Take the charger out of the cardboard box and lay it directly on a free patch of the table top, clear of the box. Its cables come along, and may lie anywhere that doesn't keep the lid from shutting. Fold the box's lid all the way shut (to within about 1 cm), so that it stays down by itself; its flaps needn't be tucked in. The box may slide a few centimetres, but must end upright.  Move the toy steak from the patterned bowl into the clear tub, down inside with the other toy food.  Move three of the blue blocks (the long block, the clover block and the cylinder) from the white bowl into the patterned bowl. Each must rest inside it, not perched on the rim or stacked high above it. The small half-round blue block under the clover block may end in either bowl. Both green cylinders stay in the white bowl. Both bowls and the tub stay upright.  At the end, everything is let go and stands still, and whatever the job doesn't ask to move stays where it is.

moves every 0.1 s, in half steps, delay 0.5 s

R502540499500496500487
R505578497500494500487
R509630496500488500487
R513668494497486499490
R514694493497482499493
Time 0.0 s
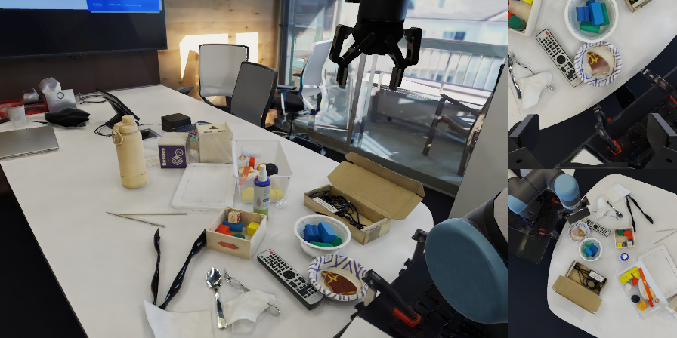C526 R546534399499600502600501501085

R516710492497482499500
R517718490497480499500
R517722490497480499500
R516724488497480499500
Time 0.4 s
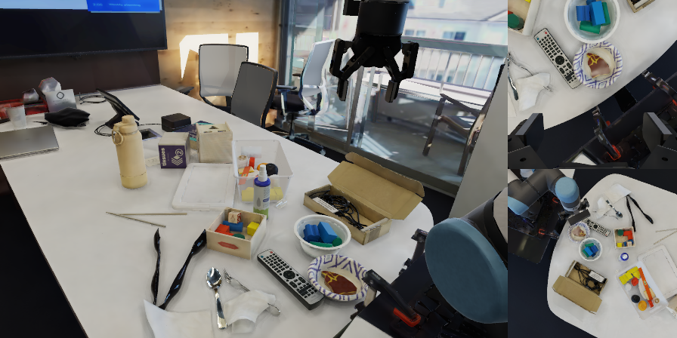C526 R547541399499600502600501504075

R516724488497480499500
R516724486497482499500
R514722487497482499500
R512722488497482499500
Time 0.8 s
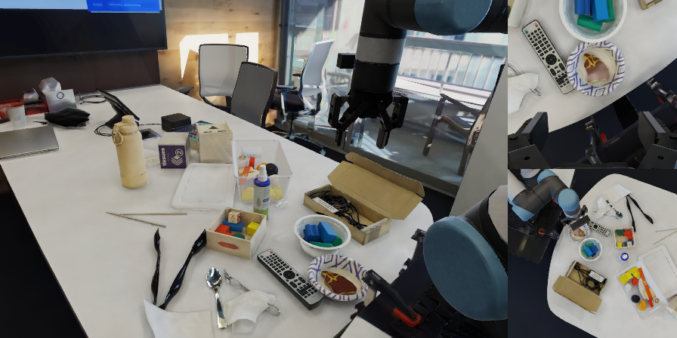C526 R548565399499600502599501511072

R509720487497482499500
R507698488497486499500
R507678486497490499500
R505626487
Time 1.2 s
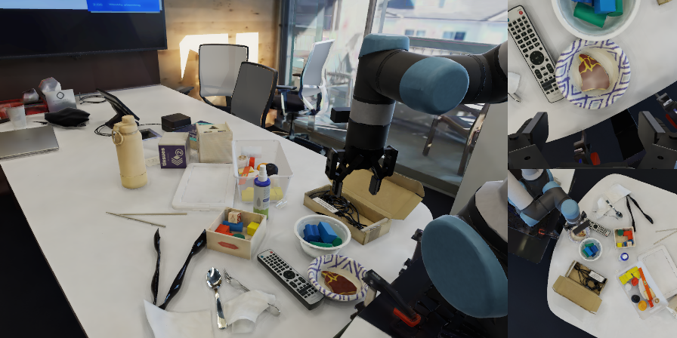C526 R550592399499600501598500519072

R506582488
R504546489
R505524491
R504512494
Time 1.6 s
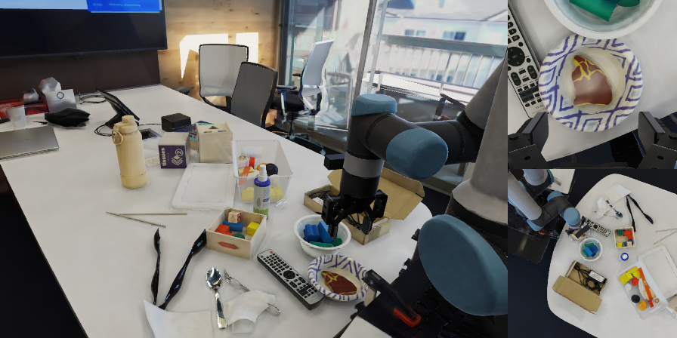C526 R551617399500600501597500526072

R504508494
R502504495
R502502495
hold
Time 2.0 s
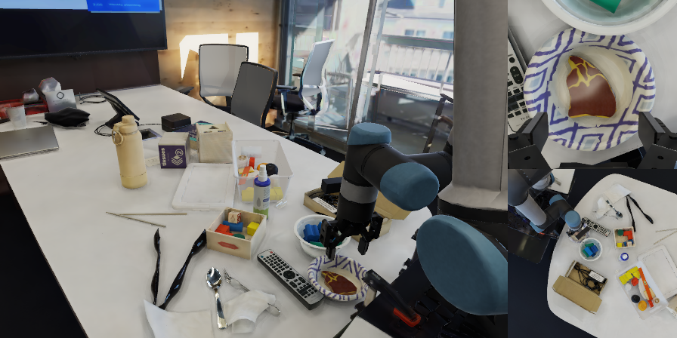C526 R551629398500600500596500528072

hold
hold
hold
hold
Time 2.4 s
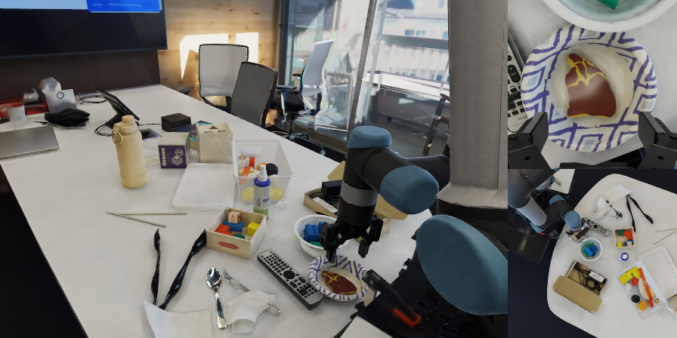C526 R551630398500600500596500528072

R500520500
R500542500
R499570498502498499500
R501592497
R501600497
R501600497
R499586498
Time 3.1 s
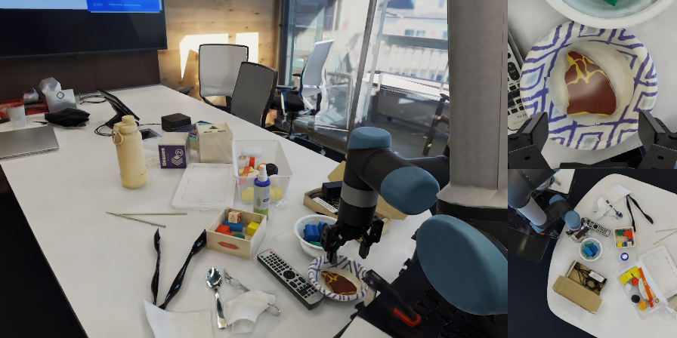C526 R551631397500600500596500528072

R499570498
R497550499
R497536499
R498524501
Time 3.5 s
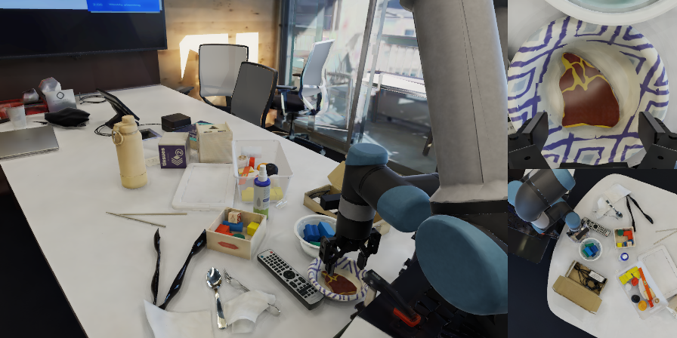C526 R552640397500600500596500528072

R498516501
R498510501500498500494
R498506501500498500494
R498502501500498500488
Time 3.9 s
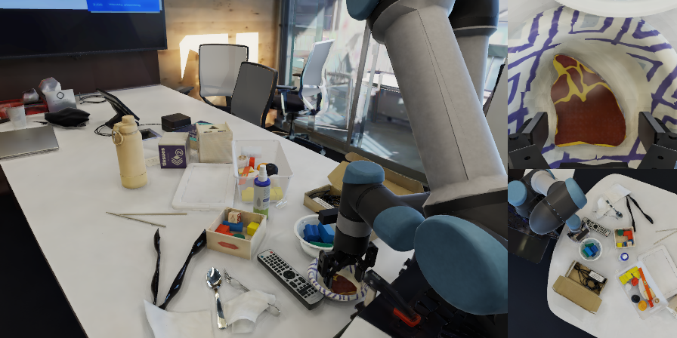C526 R552649397500600500596500528072

R498502501500500500488
R498500501500500500491
R498500501500500500494
R500500500500500500491
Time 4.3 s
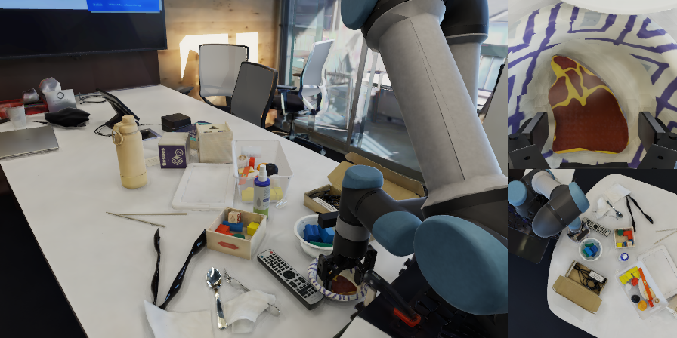C526 R552651397500600500596500529072

R500500500500500500494
R500498500500500500460
R500498500500500500460
R500492500500500500460
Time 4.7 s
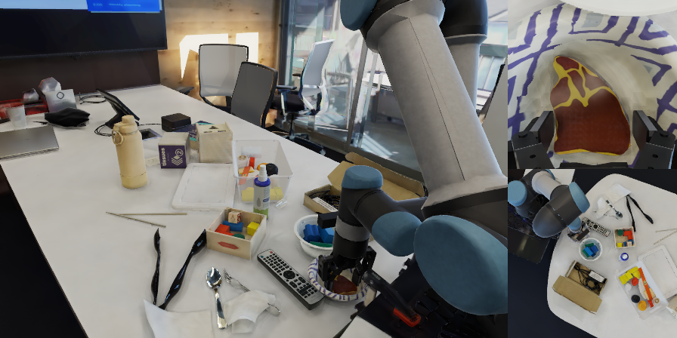C526 R551651397500600500596500529062

R500494500
R500494500
R500494500
R500496500
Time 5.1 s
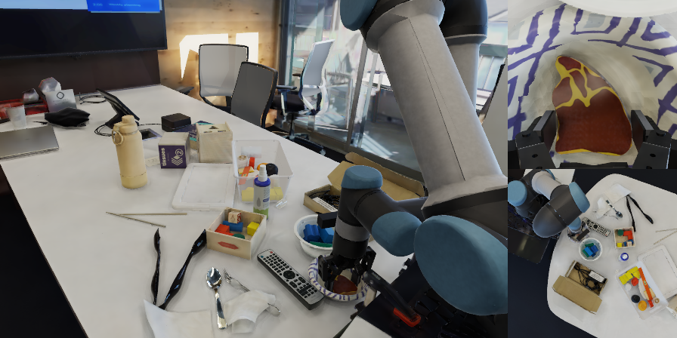C526 R551651397500600500596500529059

R500496500
hold
hold
hold
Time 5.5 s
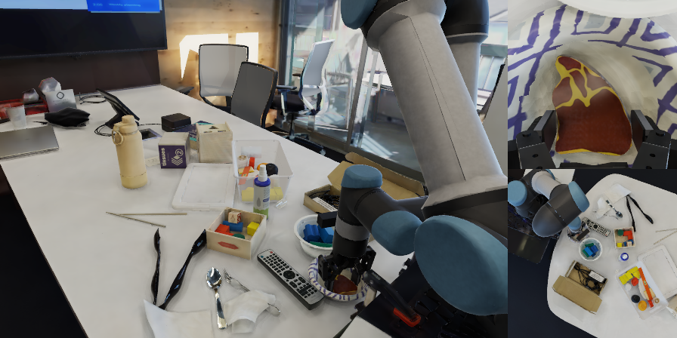C526 R551651397500600500596500529059

hold
hold
hold
R500460500
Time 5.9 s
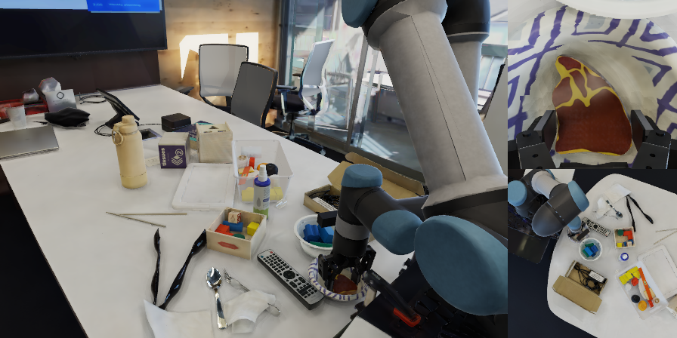C526 R551651397500600500596500529059

R500418500
R491370524
R484334545500498500490
R466336591500494500490
R451348630500490500490
R438368664500486500490
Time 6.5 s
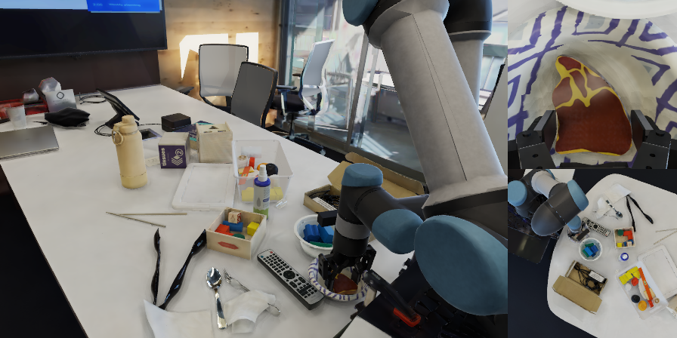C526 R551649397500600500596500529059

R430386688501484502490
R424402704501484502490
R421414712501482502490
R419430717500482500490
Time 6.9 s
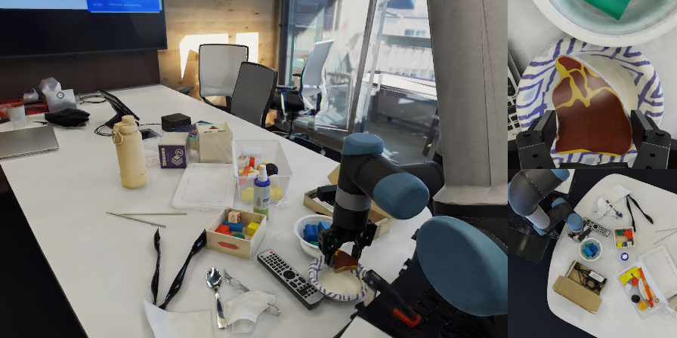C526 R549633403500600500595500530059

R416442721500482500490
R415458722500482500490
R416470724500482500490
R416482725500482500490
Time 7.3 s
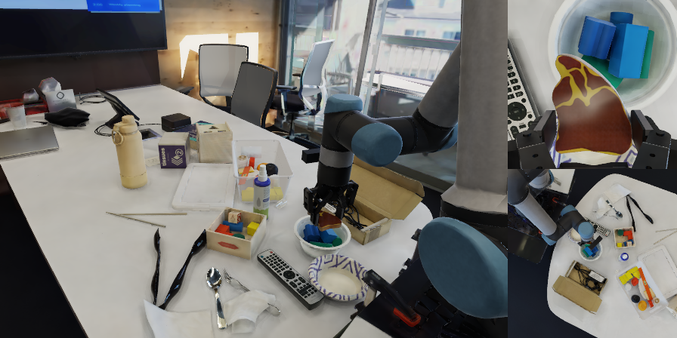C526 R542619424500600500593500536059

R415490726500482500490
R415500726498482501490
R415510726498482501490
R417530723498482501490
